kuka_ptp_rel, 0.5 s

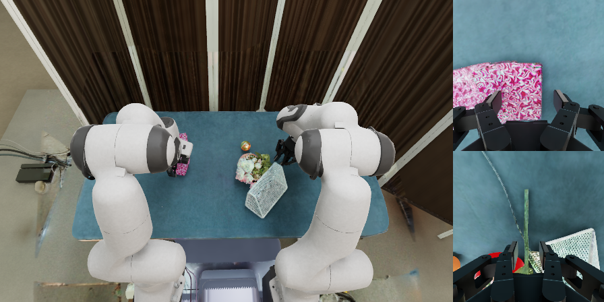R joints 2 26 -6 -122 31 129 -9, 513 -224 62, -20 37 -91, -89 -45 1, 29. L joints -1 19 0 -142 -1 160 54, 469 250 34, -1 -1 -100, -99 14 1, 67. Camera -152 26 1131, 55 0 -83, 3 -100 3

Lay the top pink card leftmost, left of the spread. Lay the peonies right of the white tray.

R: PTP_REL {A1 0.07, A2 1.02, A3 0.43, A4 -0.20, A5 0.67, A6 1.24, A7 -0.45}
L: PTP_REL {A1 -0.06, A2 0.02, A3 0.00, A4 -0.03, A5 -0.01, A6 0.05, A7 -0.05}
L: GRIP(67.0)
